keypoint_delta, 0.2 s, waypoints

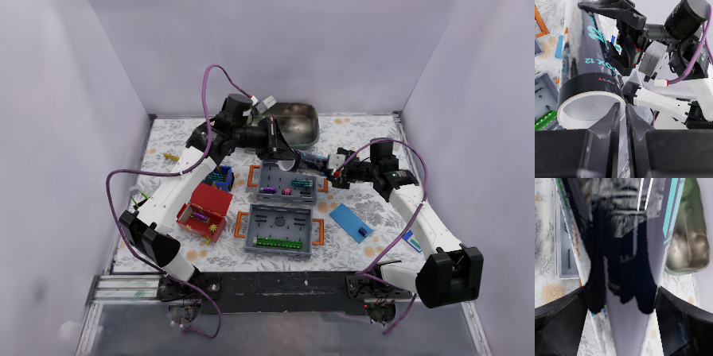R 191 760 517, -77 46 44, 16 -53 83, 66. L 56 611 462, 87 43 24, 49 -81 -32, 6. Camera 975, -1 84 54, 100 1 0

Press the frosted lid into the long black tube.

R492493499494482505485497477 L504507503497506497503496492
